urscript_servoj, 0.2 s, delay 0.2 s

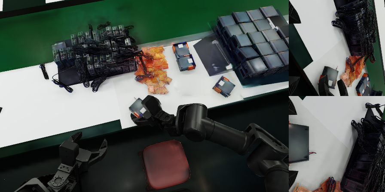R joints -44 -32 56 -106 -69 45 -31, 535 7 27, 66 44 -61, 56 -83 0, 94. L joints -79 92 -97 -140 84 18 21, 426 205 122, 71 -43 -56, -51 -86 0, 94. Camera 235 50 885, 37 -9 -92, -24 -97 0
servoj([-0.7617, -0.5619, 0.9727, -1.8453, -1.2079, 0.7899, -0.5378]) # right
rq_move(0) # right
servoj([-1.3859, 1.6066, -1.6911, -2.4509, 1.4615, 0.3194, 0.3591]) # left
rq_move(0) # left

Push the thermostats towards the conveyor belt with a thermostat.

servoj([-0.7520, -0.5612, 0.9832, -1.8321, -1.1888, 0.7733, -0.5227]) # right
rq_move(1) # left
